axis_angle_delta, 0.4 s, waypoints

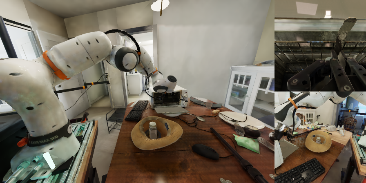R 735 385 89, 18 61 -77, -96 28 0, 11. Camera 268 -383 458, 23 93 -27, 96 -26 -8

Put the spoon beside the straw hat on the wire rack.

position: -0.2 -0.1 0.1; rotation: 0.31 0.92 -0.23 0.1; gripper: 3.2
